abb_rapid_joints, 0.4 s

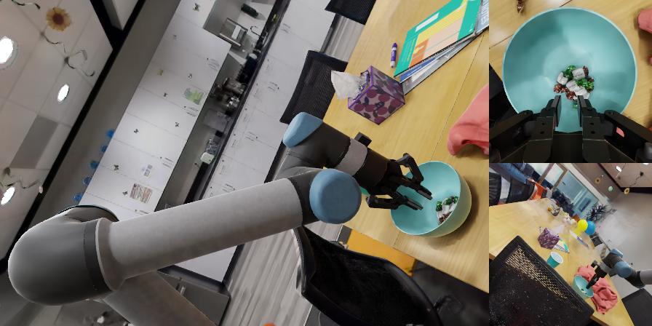R joints -212 -69 121 -138 -95 -63, 460 -161 93, -11 -4 -99, 51 -86 -2, 21. Camera 74 -546 568, 57 79 -21, 23 -40 -89
MoveAbsJ [-212.4,-69.3,121.5,-138.3,-95.4,-62.6], vmax, fine, tool0;
g_MoveTo 21.1;

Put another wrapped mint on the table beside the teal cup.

MoveAbsJ [-210.8,-66.8,118.9,-133.8,-97.5,-42.2], vmax, fine, tool0;
g_MoveTo 21.4;
